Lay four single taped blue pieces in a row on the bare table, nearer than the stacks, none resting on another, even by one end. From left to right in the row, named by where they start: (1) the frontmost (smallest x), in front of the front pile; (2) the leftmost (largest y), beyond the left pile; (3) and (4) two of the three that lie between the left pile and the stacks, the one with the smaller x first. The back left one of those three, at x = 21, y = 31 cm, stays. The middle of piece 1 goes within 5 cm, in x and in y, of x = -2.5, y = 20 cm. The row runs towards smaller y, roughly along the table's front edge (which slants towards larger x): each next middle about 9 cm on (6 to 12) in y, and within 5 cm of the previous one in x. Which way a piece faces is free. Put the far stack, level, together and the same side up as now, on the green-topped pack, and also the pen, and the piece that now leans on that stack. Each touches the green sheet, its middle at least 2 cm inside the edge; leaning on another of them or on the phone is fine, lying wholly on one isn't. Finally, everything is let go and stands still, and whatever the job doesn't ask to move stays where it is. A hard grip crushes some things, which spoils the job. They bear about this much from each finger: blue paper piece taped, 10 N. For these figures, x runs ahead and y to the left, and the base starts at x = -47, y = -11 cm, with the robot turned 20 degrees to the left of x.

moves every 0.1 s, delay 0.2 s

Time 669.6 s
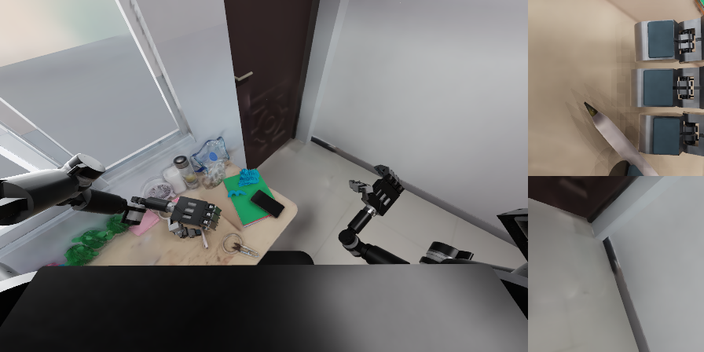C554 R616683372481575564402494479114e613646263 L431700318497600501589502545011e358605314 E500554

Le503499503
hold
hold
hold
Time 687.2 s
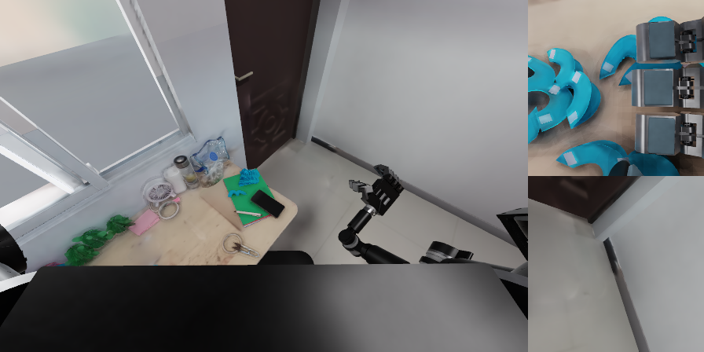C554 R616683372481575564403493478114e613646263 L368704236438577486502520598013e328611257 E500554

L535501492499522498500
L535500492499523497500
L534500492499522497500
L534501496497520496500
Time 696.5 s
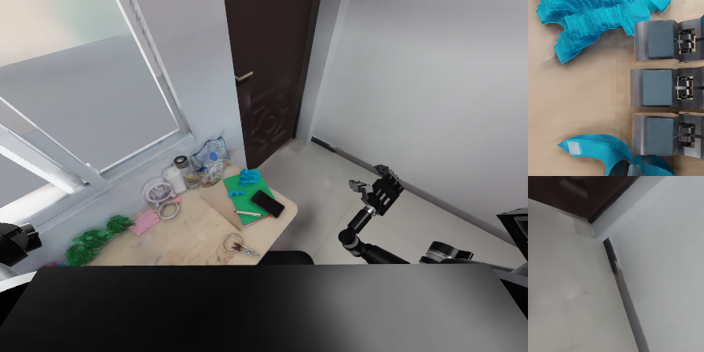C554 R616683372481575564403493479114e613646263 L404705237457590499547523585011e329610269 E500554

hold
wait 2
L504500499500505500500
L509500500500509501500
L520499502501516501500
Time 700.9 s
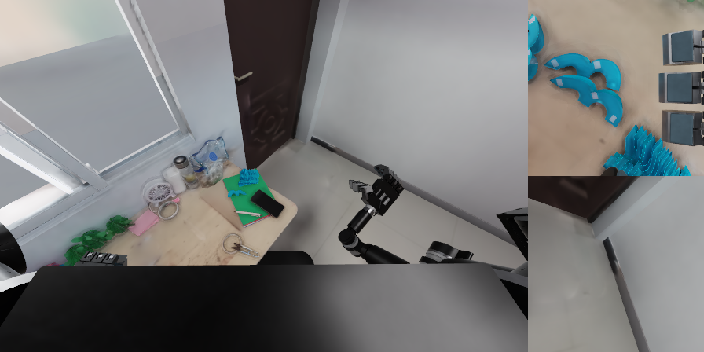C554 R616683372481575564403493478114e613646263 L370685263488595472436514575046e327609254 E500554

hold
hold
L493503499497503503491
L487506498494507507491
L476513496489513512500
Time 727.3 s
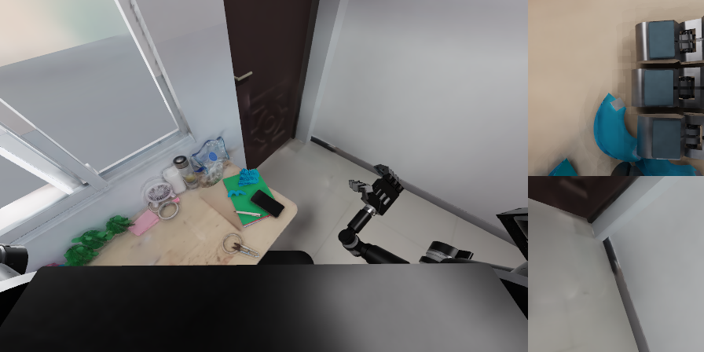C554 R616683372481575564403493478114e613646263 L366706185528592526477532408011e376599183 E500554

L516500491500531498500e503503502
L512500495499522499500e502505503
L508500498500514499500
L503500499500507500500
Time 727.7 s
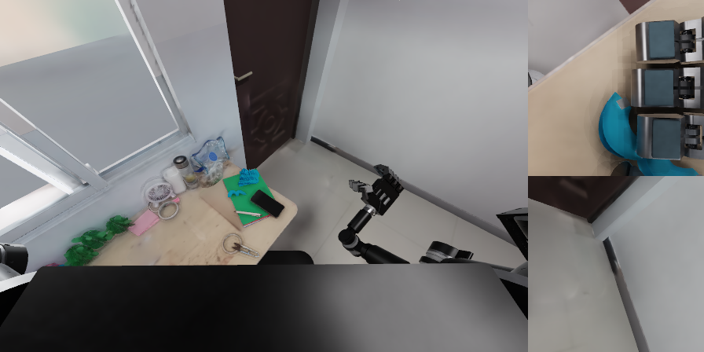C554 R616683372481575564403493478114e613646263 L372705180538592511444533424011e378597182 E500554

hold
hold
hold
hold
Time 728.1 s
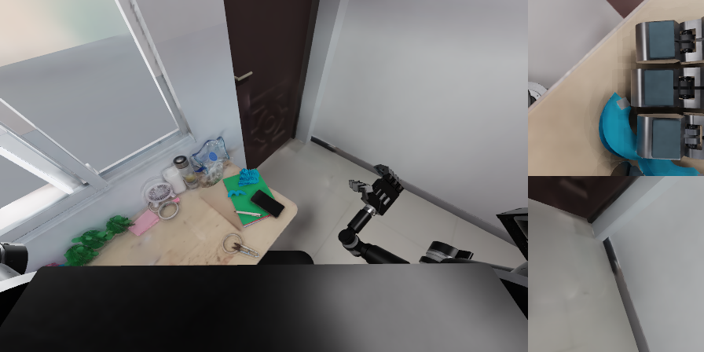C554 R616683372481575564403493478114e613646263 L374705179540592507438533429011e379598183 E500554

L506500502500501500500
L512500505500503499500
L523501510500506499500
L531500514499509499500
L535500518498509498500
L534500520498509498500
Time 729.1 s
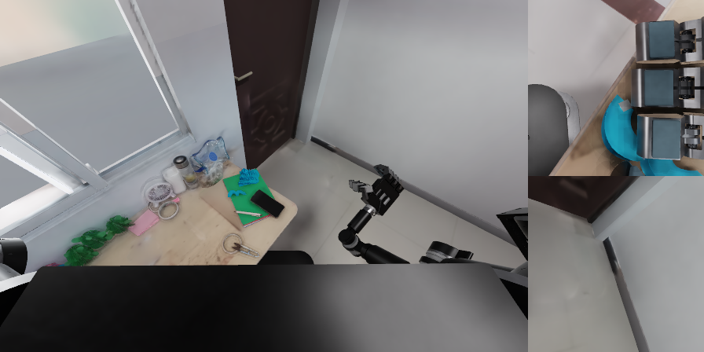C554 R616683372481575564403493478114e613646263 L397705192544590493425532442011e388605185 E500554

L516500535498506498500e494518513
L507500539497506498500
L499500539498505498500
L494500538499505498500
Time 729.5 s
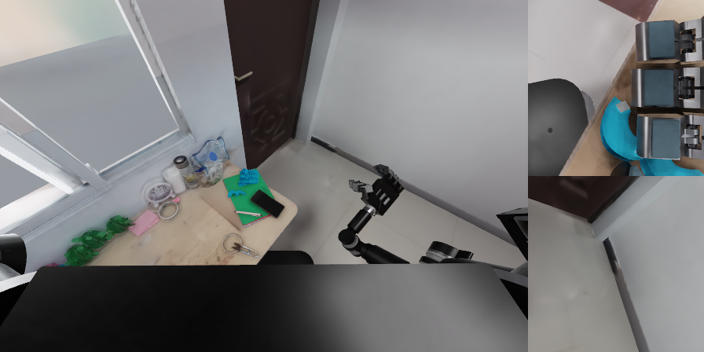C554 R616683372481575564403493478114e613646263 L404705206546587484421532448011e388610189 E500554

L495500527499503499500
L496500518500502500500
L498500508
hold
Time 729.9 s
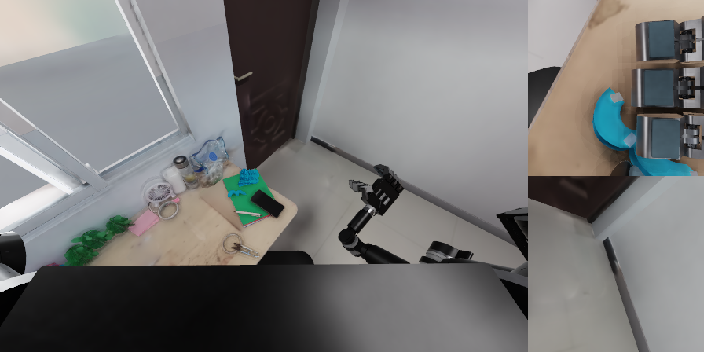C554 R616683372481575564403493478114e613646263 L403705217547586480419533451011e383614193 E500554

hold
hold
L498500503
L497500507
L496500508
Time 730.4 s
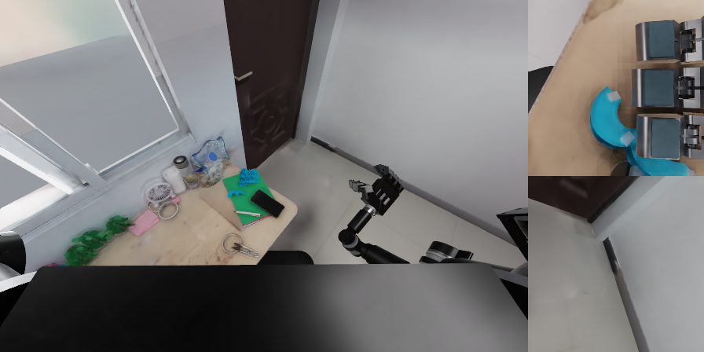C554 R616683372481575564403493478114e613646263 L402705219546586480419533452011e383615193 E500554

L496500507
L496493503500500500515
L496485501500500500515
L497481500500500500511
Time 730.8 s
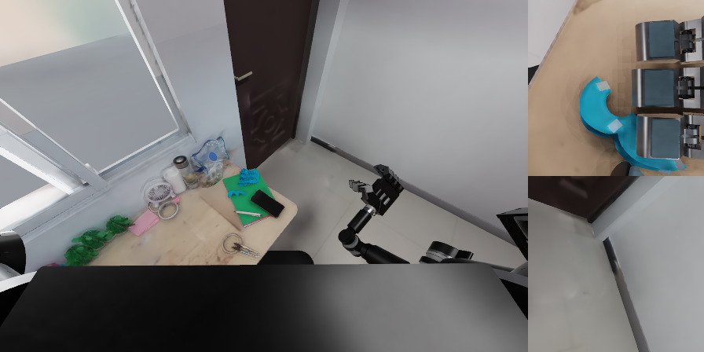C554 R616683372481575564403493478114e613646263 L401704222547586480419533452023e381615194 E500554

L498479500500500500508
L499481500
L499484500
L505474503501504500517
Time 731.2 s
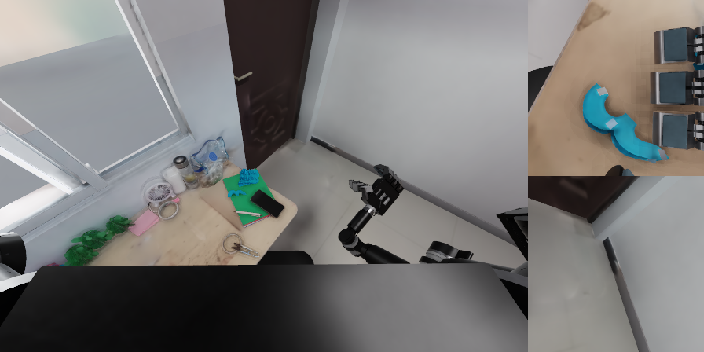C554 R616683372481575564403493478114e613646263 L400696222547586480419533452034e379613192 E500554

L510464506501508501517
L524465516503518502500
L538468524505527502500
L544470529506531502500
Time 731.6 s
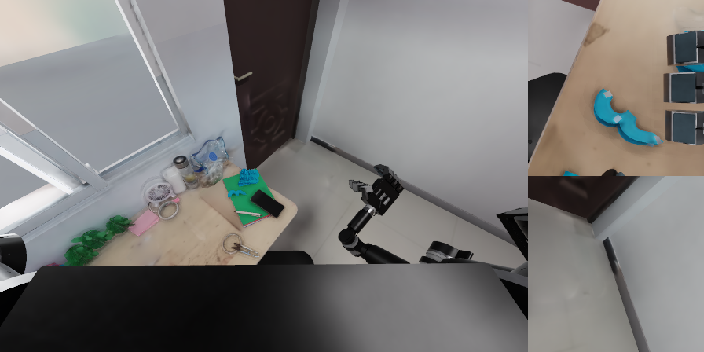C554 R616683372481575564403493478114e613646263 L405682225541587474412531465050e379610190 E500554

L544471530506533502500
L545471529507533501500
L545470529507533501500
L545471529506532502500
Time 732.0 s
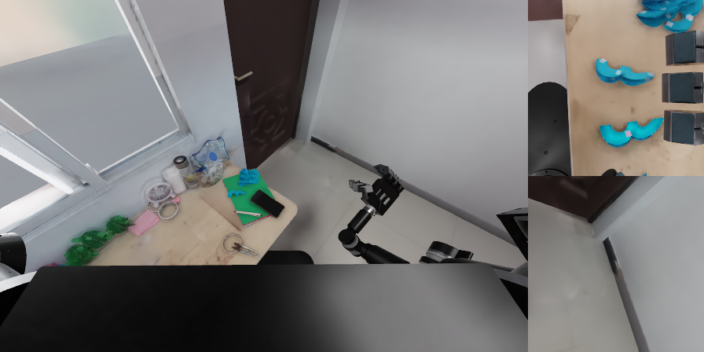C554 R616683372481575564403493478114e613646263 L424669237523591465406530515050e383609190 E500554

L545471529506532502500
L541474526505530502500
L537476523505527501500
L526483516503518500500
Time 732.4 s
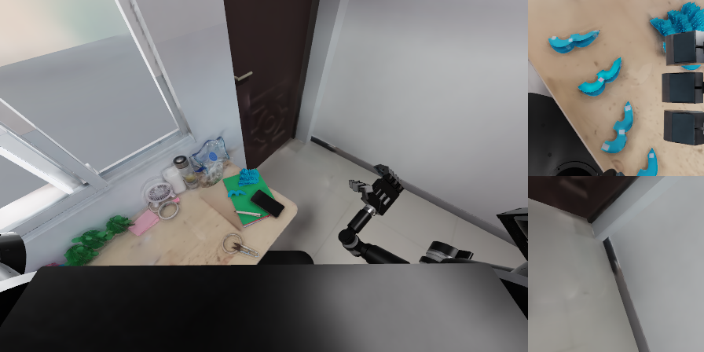C554 R616683372481575564403493478114e613646263 L440659248504594465420524555050e382610191 E500554

L516491509502511500500
L507496504501505500500
L502499501
hold
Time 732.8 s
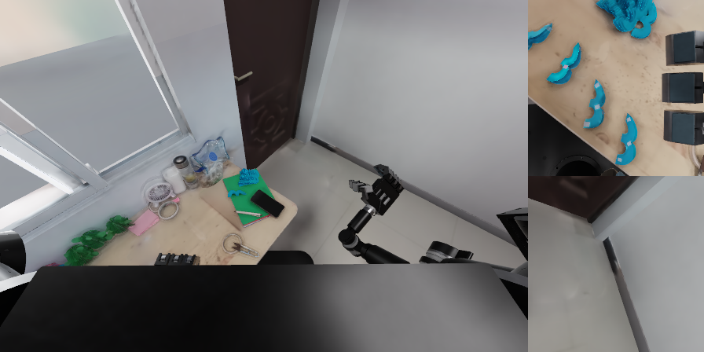C554 R616683372481575564403493478114e613646263 L450653254495595469436520574050e380613193 E500554

hold
hold
hold
hold
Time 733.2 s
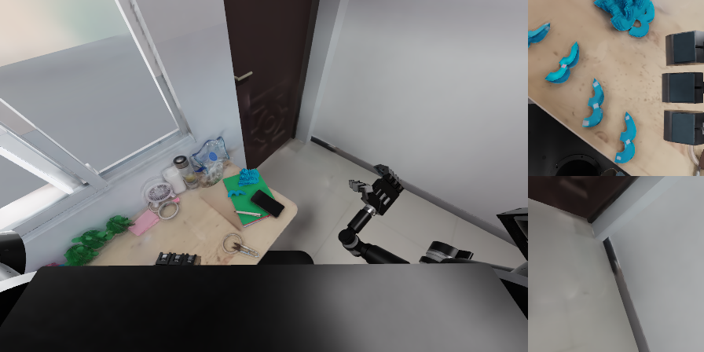C554 R616683372481575564403493478114e613646263 L450652254495595470436520574050e380613193 E500554

hold
hold
hold
hold
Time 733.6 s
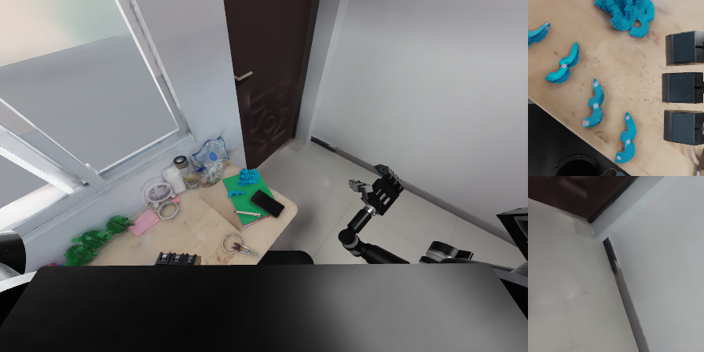C554 R616683372481575564403493478114e613646263 L450652254495595470436520574050e380613193 E500554

hold
hold
hold
hold
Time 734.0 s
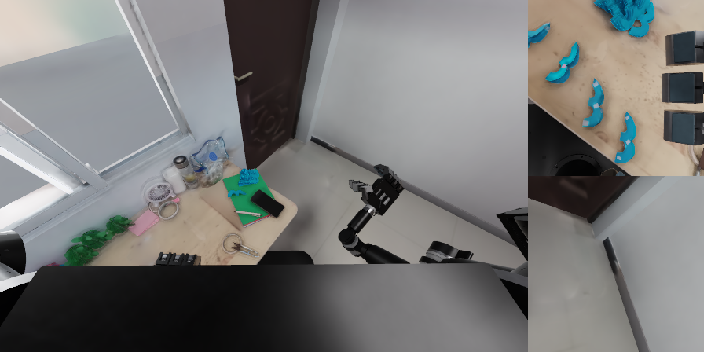C554 R616683372481575564403493478114e613646263 L450652254495595470436520574050e380613193 E500554

done
